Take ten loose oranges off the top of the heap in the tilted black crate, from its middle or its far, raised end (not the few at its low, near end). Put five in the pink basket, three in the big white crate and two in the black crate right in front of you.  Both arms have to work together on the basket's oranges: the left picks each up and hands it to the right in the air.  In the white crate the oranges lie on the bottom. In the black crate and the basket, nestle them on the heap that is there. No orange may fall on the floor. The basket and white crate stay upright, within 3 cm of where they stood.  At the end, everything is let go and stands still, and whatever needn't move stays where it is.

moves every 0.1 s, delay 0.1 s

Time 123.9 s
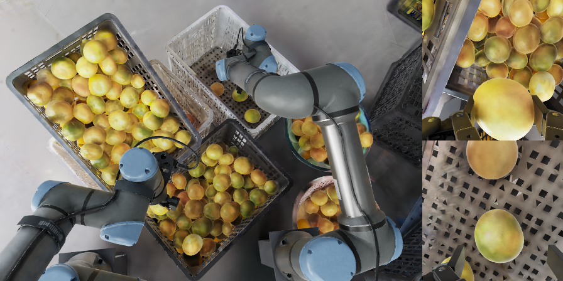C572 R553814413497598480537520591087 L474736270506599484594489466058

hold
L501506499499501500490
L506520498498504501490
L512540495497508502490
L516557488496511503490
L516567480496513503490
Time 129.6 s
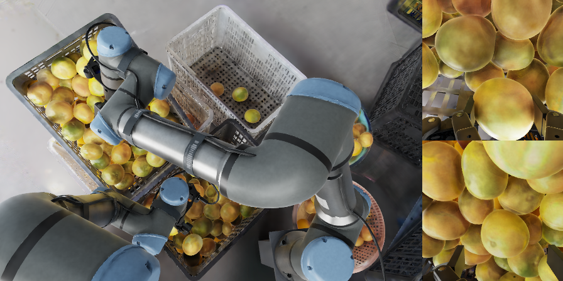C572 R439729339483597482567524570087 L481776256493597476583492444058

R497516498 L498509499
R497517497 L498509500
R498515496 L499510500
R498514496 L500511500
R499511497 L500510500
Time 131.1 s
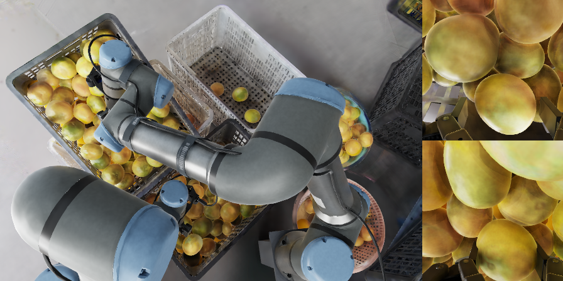C572 R437739338483597483568524569057 L481783255493597475583492444076

R500500499500500500460
R501494500 L500495501
R502489501 L500491501
R503483502 L500487501
R503481504 L499487501
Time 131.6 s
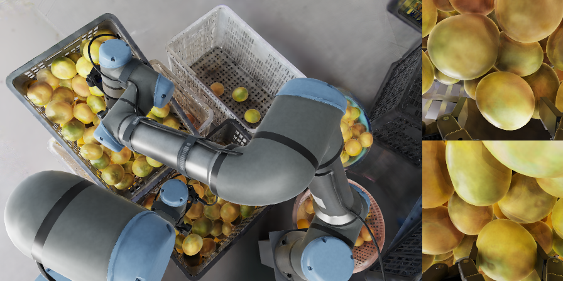C572 R438736338483597482568524569057 L481780256493597475583492444076

R502480504 L499486501501500500512
R502481504 L499486501500500500512
R502481504 L499486500500500500512
R502481504 L499487500
R502481504 L500487501
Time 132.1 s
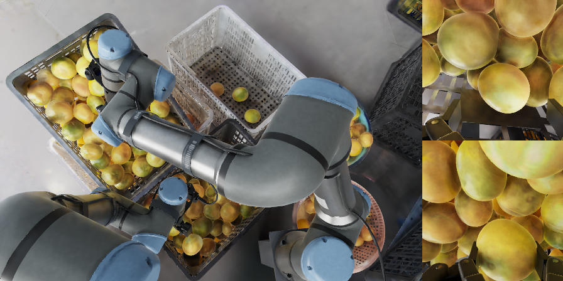C572 R439729339483597482568524569057 L480775256493597475583492444088

R502480504 L499487500
R502486503 L500491501
R500492502 L500496501
R500497501
R499497501
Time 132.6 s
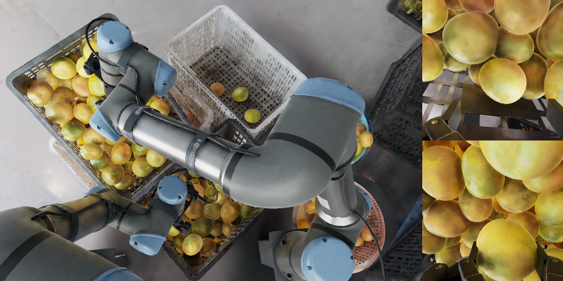C572 R440725340483597483568524570057 L480772256493597476583492444088

R500498500
R499498500
R500498500
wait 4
R515491505501498501490
R552471515503495504490
R599449522505492507490
R628440519507490509490
R625448508507490508490
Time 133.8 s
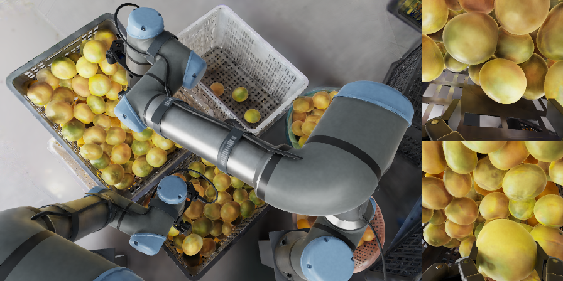C572 R468710346477596486560525576057 L480772256493597476583492444088

R591467500506492506490
R544486498503496503490
R511498499
hold
hold
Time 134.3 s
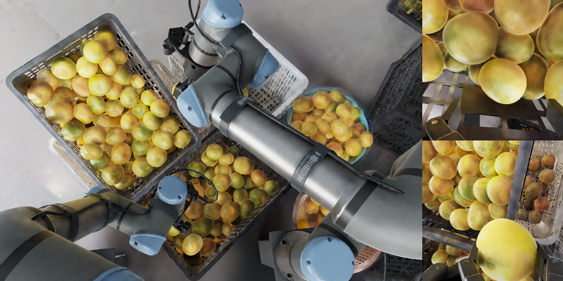C572 R491701346473596489553524581056 L480772256493597476583492444088

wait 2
R499503504
R498509516501498499490
R497517533503495499490
R498529552504492498490
R500540567505489498490
R504553580505487498490
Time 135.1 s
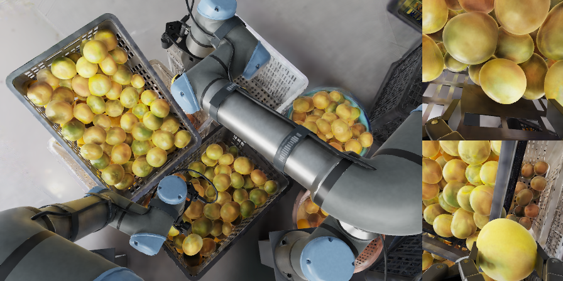C572 R489710362476597491547520586056 L480772256493597476583492444088

R510566588506485497490
R518579593506484497490
R527590595506483496490
R538600592506482496490
R547607586505482495490
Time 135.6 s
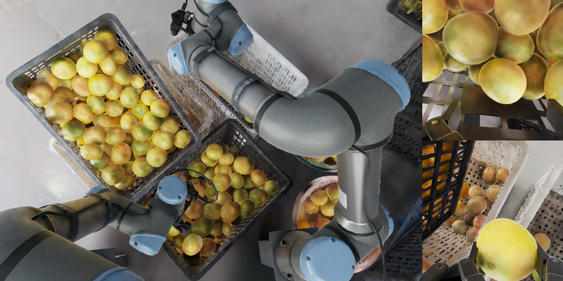C572 R498745403482598495524509597056 L480772256493597476583492444088

R556613576504482495490
R561615566503483496490
R564612552502483496490
R563604539502485496490
R559593528501486496490
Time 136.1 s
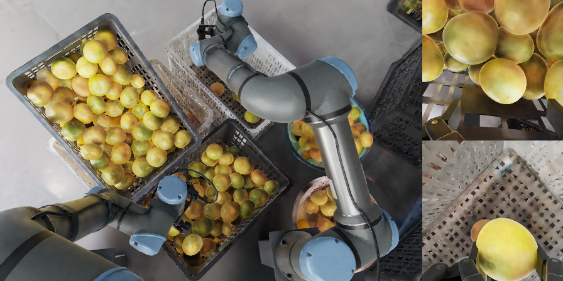C572 R527798432490599496495503600056 L480772256493597476583492444088

R552578518501489497490
R540559512500492498490
R526538505500495499490
R512517502
R504505499
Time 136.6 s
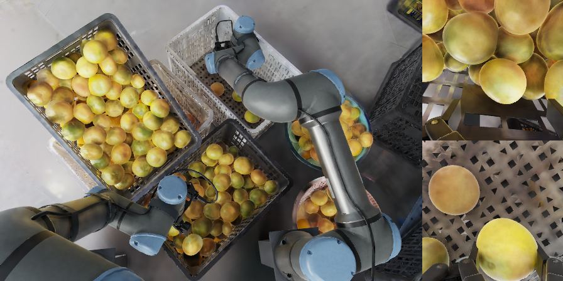C572 R540818436493600496485503599056 L480772256493597476583492444088

hold
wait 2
L515488519507495492500
L543454560521486476500
L563413595534480461500
L545429571526486471500
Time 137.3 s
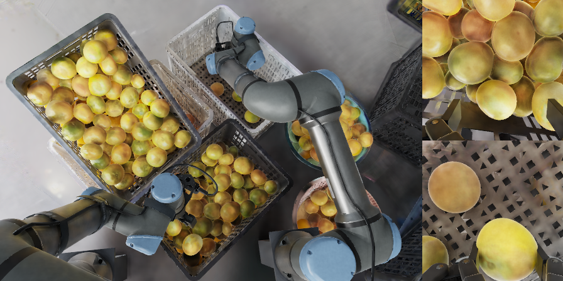C572 R540818436493600496485503599056 L492758273519598497586482453088

L526444546518491481500
L509479516506497493500
L506482513505498495500
hold
hold
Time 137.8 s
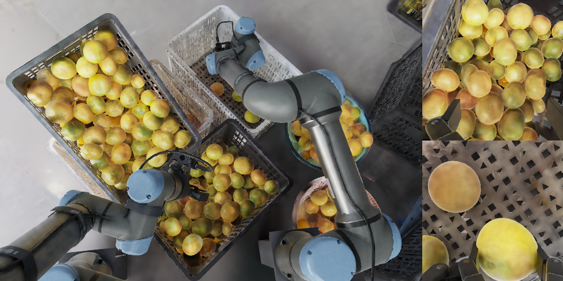C572 R540819436493600496485503599056 L499744284535593514586474456088

hold
hold
L493492526505496501500
L467472590517486504500
L421441667531472510500
L432451632524477508500
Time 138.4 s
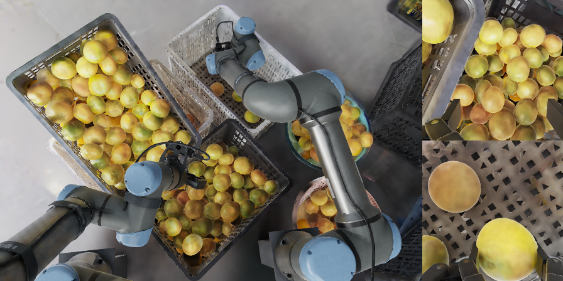C572 R540819436493600496485503599056 L488735312527590535593486466088

L398432639528471511500
L435459575516482507500
L377422618528469512500
L375424588525470511500
L389431577522474510500
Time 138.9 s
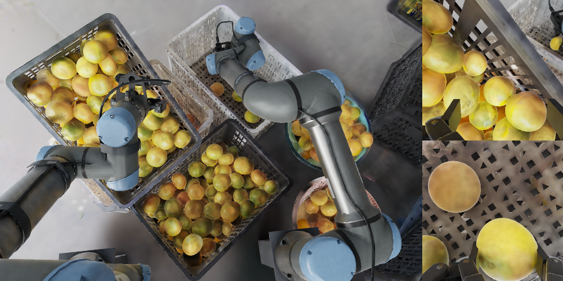C572 R540819436493600496485503599056 L443705364490569571599508506088

L434462534511485506500
L477488510503495502500
L481490508503496501500
hold
hold
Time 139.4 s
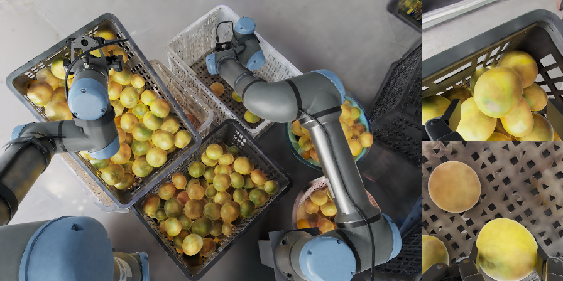C572 R540819436493600496485503599056 L426695372477561576597511520088

hold
R499502500 L498504503
R499505500 L497507507
R499507500 L496509511
R499509499 L495508512
R498509499 L495508511
R498509500 L495508511
R498509500 L496508511
